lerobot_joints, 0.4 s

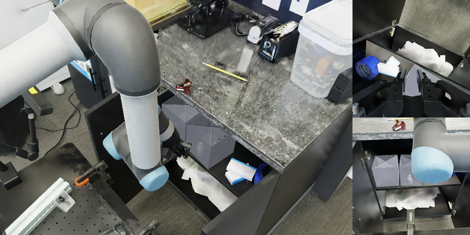R joints -184 -15 105 -203 -97 -211, 606 64 243, 38 -15 -92, -38 88 -30, 19. Camera 156 -459 1179, 43 52 -74, 78 -63 0
{"j1.pos": -183.8, "j2.pos": -15.0, "j3.pos": 104.6, "j4.pos": -202.6, "j5.pos": -97.2, "j6.pos": -211.4, "grip.pos": 23}

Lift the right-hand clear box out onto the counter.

{"j1.pos": -184.6, "j2.pos": -10.0, "j3.pos": 96.5, "j4.pos": -205.4, "j5.pos": -94.3, "j6.pos": -205.9, "grip.pos": 22}
